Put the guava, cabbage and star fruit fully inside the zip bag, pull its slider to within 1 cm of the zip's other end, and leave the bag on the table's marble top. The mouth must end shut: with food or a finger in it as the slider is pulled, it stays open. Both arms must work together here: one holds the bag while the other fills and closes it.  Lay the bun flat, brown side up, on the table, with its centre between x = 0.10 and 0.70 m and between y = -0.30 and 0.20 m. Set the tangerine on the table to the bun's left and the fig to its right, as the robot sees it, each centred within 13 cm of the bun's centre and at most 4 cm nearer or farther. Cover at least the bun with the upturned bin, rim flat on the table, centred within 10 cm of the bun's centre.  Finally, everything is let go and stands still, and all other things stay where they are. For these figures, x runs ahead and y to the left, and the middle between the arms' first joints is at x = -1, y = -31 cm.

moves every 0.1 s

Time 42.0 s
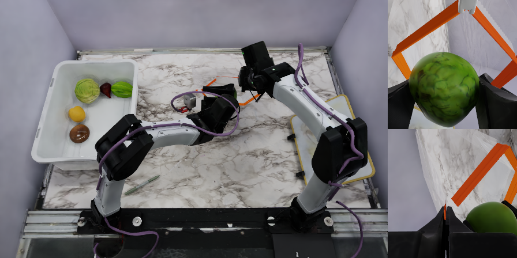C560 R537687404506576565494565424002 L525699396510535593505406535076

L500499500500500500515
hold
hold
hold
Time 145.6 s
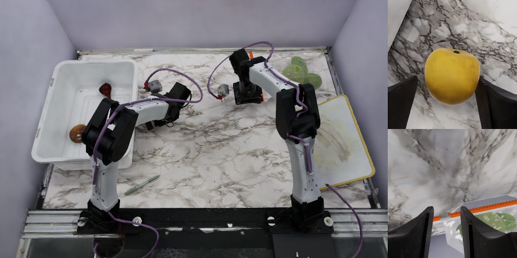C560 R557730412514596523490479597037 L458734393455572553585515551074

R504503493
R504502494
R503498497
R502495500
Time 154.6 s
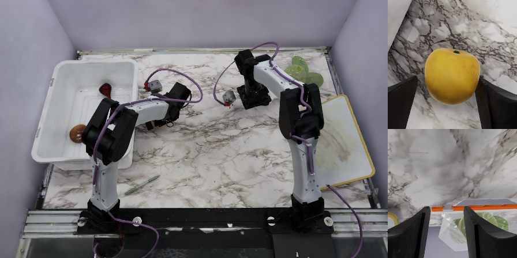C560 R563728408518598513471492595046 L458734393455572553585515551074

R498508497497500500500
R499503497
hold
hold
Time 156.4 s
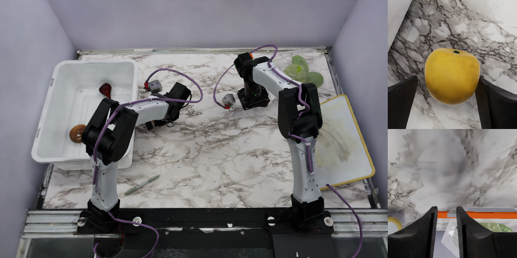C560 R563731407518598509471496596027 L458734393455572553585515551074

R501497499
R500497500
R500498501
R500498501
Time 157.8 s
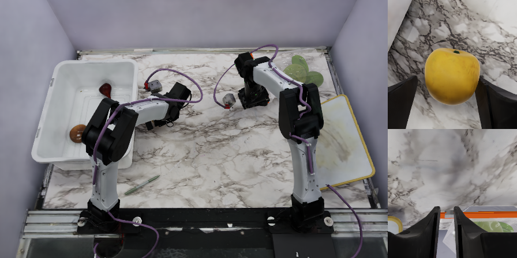C560 R563730407517598510471495596020 L458734393455572553585515551074

hold
hold
hold
R501502499
R501502499
R500502499
R500502499
hold
R501502499
R501502499
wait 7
R500501499500500500505
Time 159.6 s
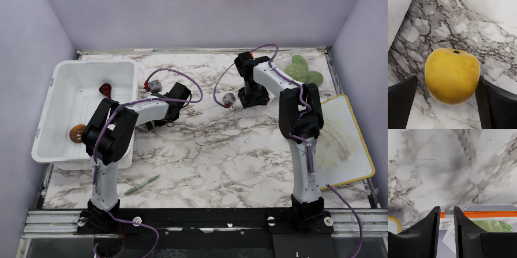C560 R562730407517598511471494596020 L458734393455572553585515551074

R500501499500500499505
hold
R501501499
R501501499
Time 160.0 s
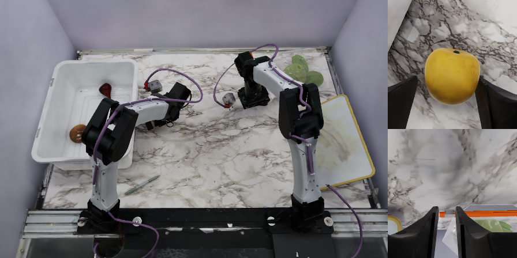C560 R562730407517598511471494596025 L458734393455572553585515551074

R501501499
R501501499499500499511
R501501499500500500511
R498496500500500500518
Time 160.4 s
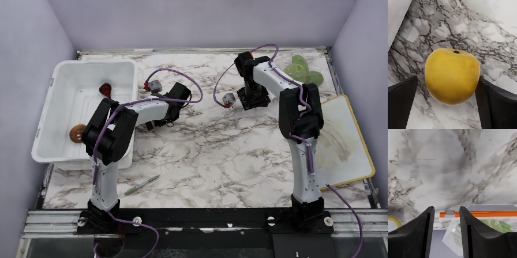C560 R562730407517598511471494596036 L458734393455572553585515551074

R495491499500501500510
R494485499500500500512
R493479501500500500505
R493481503
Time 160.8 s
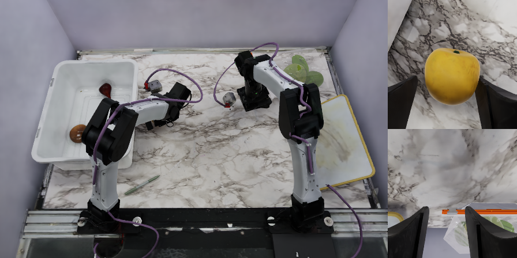C560 R563727406517598510472495596049 L458734393455572553585515551074

R493485502
R493492500
R494495499
R493494501
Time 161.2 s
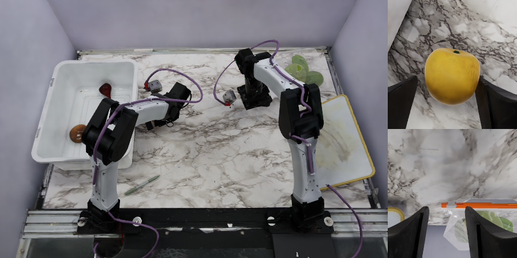C560 R563726406518598509472496596049 L458734393455572553585515551074

R493494502
R494495502
R496496502
hold
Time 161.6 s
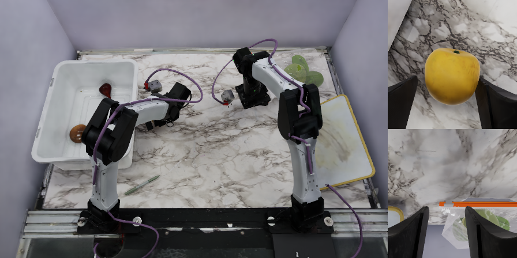C560 R561725407517598510471495596049 L458734393455572553585515551074

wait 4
R500495499501503501500 L501497499
R499489497502505503500 L502494498
R497476493504511507500 L503483496
R496464489506515511500 L504472495
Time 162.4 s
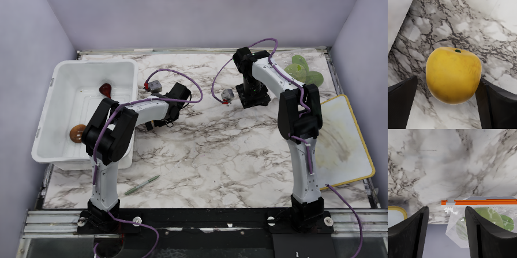C560 R561724406517598510476495597049 L458734392455573552584516551074

R496449485509522515500 L506452495
R496436483513527518500 L509434498503500498500
R501435482516531519500 L507420499503500498500
R505442481516533519500 L502416497
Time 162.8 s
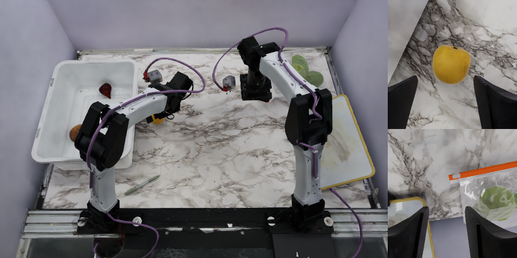C560 R560708402509598519500481598049 L461717393457572554585513551074

R510455480515534518507 L493423493497503501500
R515469478513535516507 L486432488494506503500
R515477479513536516509 L474448484489513505500
R513479482515536517500 L466459484486518506500
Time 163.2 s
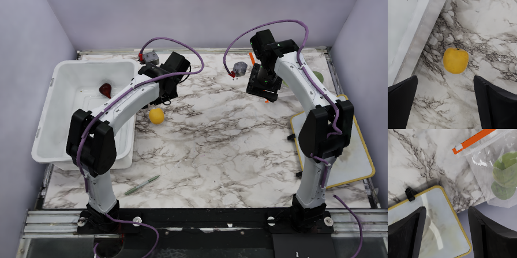C560 R564697394505596528533472590058 L459697392460572556588514546074

R512476484517535518506 L455472485484525507500
R512475485519535518500 L451481487483531507500
R512475487519535519506 L451489487482536507506
R511477487519535519500 L452496487481540507506
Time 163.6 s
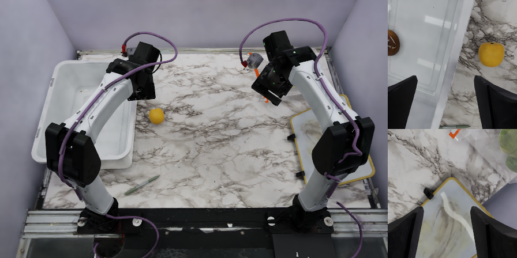C560 R566691388503592539559467574063 L444691388465578553593523527076

R510480488519534520506 L455499490481542507507
R511481489519534520500 L457500492481543506500
R510482489519534520506 L457499492481544505500
R510482491520534521500 L457499491481544505500
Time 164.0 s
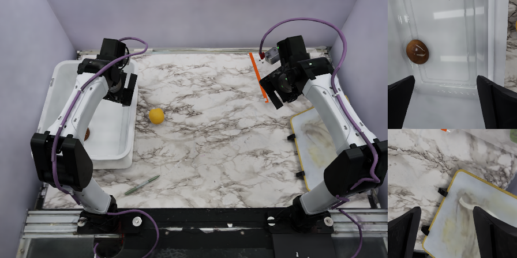C560 R569685381502586550583470547070 L428690386477585547595531491082

R510483491520533522506 L457497489481545505505
R510485491520532523500 L457493491482545504505
R509485493520532523506 L458492493483545503506
R508485494521531524500 L457496493482545503500
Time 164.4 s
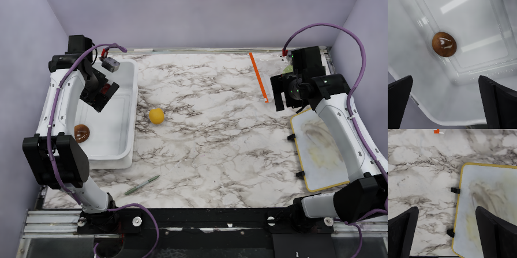C560 R571681375504579562597483516076 L412688382485591538583532455087

R507486495521530525506 L461508492481542502500
R508487495521530525500 L464515492481539501500
R508486496521529526505 L471526494483533499500
R507485497521528527500 L475534496485528498500
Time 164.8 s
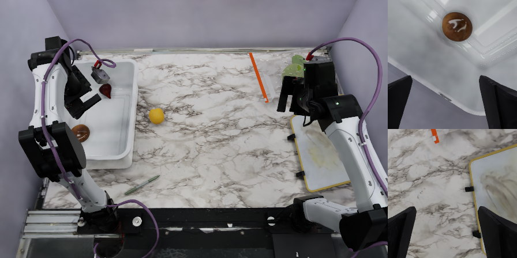C560 R573678369506568573599507485083 L396692379492597523561523424089

R508487498522527527506 L482547499488521496500
R508487499522527527500 L486559500490515494500
R507488500521524525506 L490569501491509493500
R507487502519522524500 L490571505493506493500
